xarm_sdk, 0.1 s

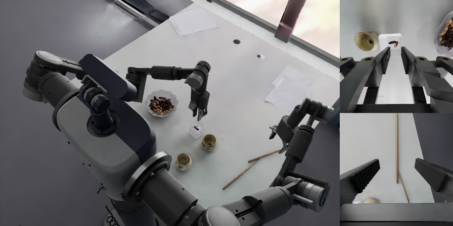R 628 -340 88, 0 1 -100, -41 -91 -1, 74. L 465 19 138, 0 -1 -100, 7 100 -1, 25. Camera -158 -403 1240, 41 40 -82, 70 -71 0
right.set_servo_cartesian([628.5, -339.6, 88.0, -179.4, 0.0, -24.4])
right.set_gripper_position(837)
left.set_servo_cartesian([465.5, 19.5, 137.6, -179.2, 0.2, 175.7])
left.set_gripper_position(279)

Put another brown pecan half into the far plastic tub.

right.set_servo_cartesian([628.6, -339.5, 88.2, -179.4, 0.0, -24.3])
right.set_gripper_position(850)
left.set_servo_cartesian([478.6, 77.4, 121.6, -178.1, -0.1, 172.7])
left.set_gripper_position(305)
